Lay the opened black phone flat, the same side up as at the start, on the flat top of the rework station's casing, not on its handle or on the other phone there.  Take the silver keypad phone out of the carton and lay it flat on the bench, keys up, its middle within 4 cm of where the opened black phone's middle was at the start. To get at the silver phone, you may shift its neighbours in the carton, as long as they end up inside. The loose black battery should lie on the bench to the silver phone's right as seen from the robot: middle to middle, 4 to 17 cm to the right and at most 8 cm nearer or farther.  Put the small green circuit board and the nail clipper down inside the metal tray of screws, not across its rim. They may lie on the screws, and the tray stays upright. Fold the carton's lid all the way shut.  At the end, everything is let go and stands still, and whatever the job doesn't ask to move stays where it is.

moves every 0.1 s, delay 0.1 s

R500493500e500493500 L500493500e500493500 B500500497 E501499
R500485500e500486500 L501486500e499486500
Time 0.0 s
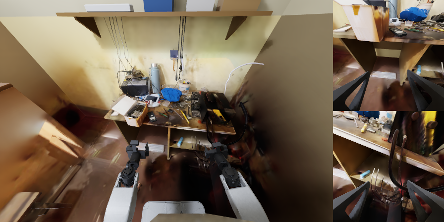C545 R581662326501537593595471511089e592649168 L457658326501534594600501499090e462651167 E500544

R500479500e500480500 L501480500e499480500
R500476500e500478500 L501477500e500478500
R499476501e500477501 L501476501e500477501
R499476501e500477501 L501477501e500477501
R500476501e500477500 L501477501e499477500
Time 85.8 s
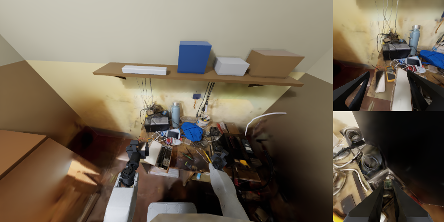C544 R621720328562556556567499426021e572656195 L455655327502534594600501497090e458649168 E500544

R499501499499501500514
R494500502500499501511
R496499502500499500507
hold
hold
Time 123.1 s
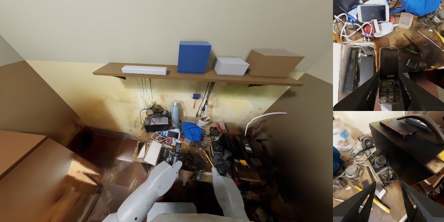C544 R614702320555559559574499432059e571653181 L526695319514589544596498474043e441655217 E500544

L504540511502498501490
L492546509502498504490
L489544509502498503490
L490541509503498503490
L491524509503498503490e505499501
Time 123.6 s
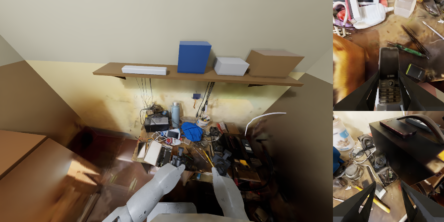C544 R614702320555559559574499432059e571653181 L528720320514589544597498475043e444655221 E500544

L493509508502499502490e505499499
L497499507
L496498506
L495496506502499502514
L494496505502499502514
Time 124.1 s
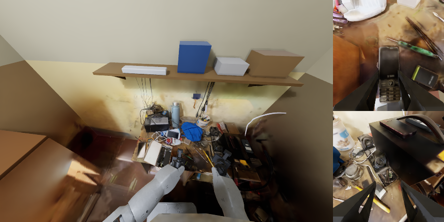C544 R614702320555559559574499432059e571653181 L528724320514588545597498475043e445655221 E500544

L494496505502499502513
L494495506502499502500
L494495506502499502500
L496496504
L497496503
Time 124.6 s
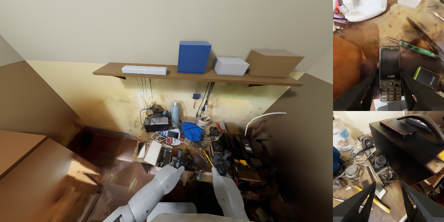C544 R614702320555559559574499432059e571653181 L527724320513588545597499475055e445655221 E500544

L498497502
L499498501
L500498500
L500498500
hold
hold
hold
hold
hold
L500498500
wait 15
L500491500
L500483500
L501462501501504499493
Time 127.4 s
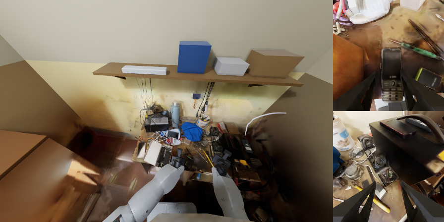C544 R614702320555559559574499432059e571653181 L526722322511588546597501475056e444655221 E500544

L503447500501509499493
L498439501503517498482
L493437502504522497486
L476444509505524497485
L464451513505524498492e413452551
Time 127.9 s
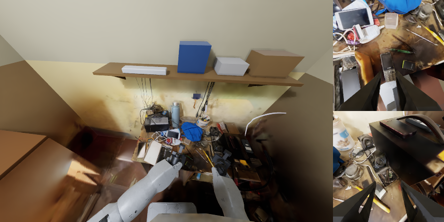C544 R614702320555559559574499432059e571653181 L526695321528585544586497450030e429649227 E500544

L452459515505527498489e401433557
L442460514505532496494e393415558
L428456518505537495490e388398554
L414451522506541495494e387385549
L402448524507546495493e391378539
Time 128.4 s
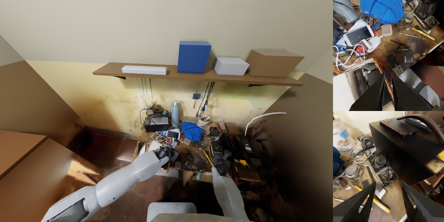C544 R614702320555559559574499432059e571653181 L517687325542582539572496431014e406636240 E500544

L391444524507550494500e398377529
L380445524506554494500e409380520
L370447523506557495500e421389513
L359457524505558497494e436403510
L352467523504559498494e452421509
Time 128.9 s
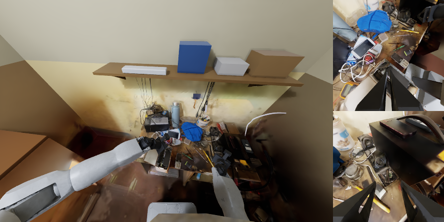C544 R614702320555559559574499432059e571653181 L500676332564573525540497409003e386614249 E500544

L352485520503559500500e471442512
L352501518502557501500e487463518
L378529512501546503500e502486519
L405553507501534504500e515506519
L448563500500520504500e522519516
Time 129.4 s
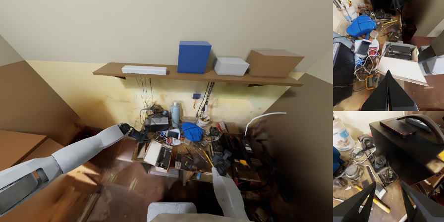C544 R614702320555559559574499432059e571653181 L464675341572568492487502401000e379601254 E500544

L494562493499509502500e526527512
L533543483497504500500
L546524482497502498500
L537497489
L527478492
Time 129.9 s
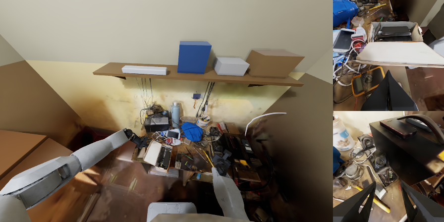C544 R612702319555559559573499432059e568654181 L466698336569570480474498404000e385610259 E500544

L524466495
L525465495
L533472492
L538480490
L542491489e511511502
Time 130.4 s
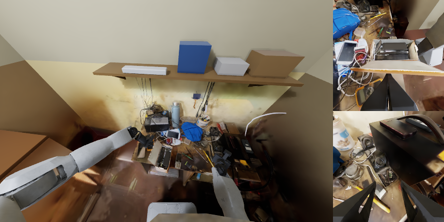C544 R612702319555559559573499432059e568654181 L477686334568571481474499403000e384609259 E500544

L544499488e516516502
L543509488
L539521482
L530526484
L523525488
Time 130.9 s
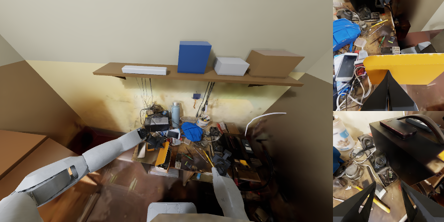C544 R612702319555559559573499432059e568654181 L497689330569570482474501404000e391616261 E500544

L512521493
L505517495
L501513496
L500512497
L500508497
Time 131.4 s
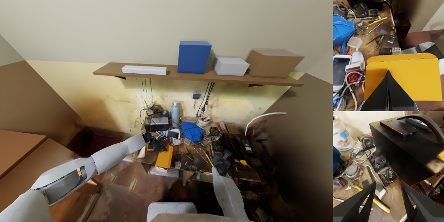C544 R612702319555559559573499432059e568654181 L500696329569570482474501403000e396620262 E500544

L501506496
L501504496
L500503496
L501503496
L501502496
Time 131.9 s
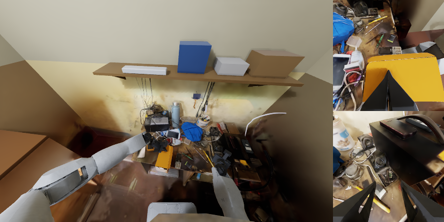C544 R612702319555559559573499432059e568654181 L500697330569570482474501403000e396620262 E500544

L501502496
L501502496
L501502496
L501502496
L501501496
L501501496
L501502497
L501502497
L501502496
L501501496
L500501497
L500502496
L500502496
L500501496
L500501496
L500502496
L500495496
L499487496
L492473495500500501514
L487459495500500500512
L481459494500500500530
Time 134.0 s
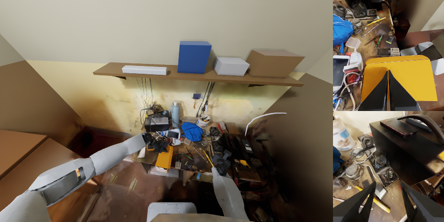C544 R612702319555559559573499432059e568654181 L500693326569570481473500404007e394618261 E500544

L478465495501499500521
L479469494501499500532
L480471491500500500522
L483475493500500500524
L485478495500500500514
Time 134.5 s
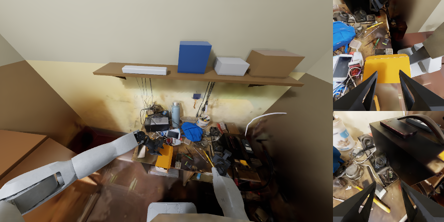C544 R612702319555559559573499432059e568654181 L491679321569570481474500403058e383610255 E500544

L490484497500500500512e492493492
L494487498500500500506e495496494
L498490501
L499497497
L499498498
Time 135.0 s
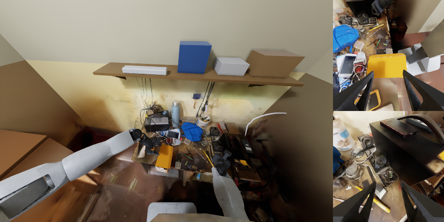C544 R612702319555559559573499432059e568654181 L488674322569570483474501403069e380608253 E500544

L499497499
L499496500
L499496500
L499496500
L499496500
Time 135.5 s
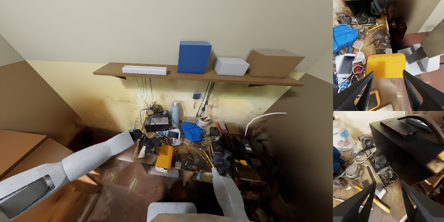C544 R612702319555559559573499432059e568654181 L488674321569570482474501403069e380608253 E500544

L500497501
L500497501
L500498500
hold
hold
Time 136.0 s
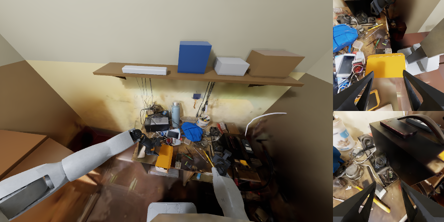C544 R612702319555559559573499432059e568654181 L488674321569570482474501403069e380608253 E500544

L500498500
hold
hold
hold
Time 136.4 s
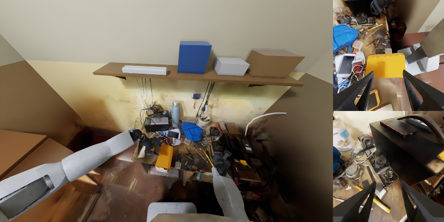C544 R612702319555559559573499432059e568654181 L488674321569570482474501403069e380608253 E500544

hold
hold
hold
hold
hold
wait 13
done
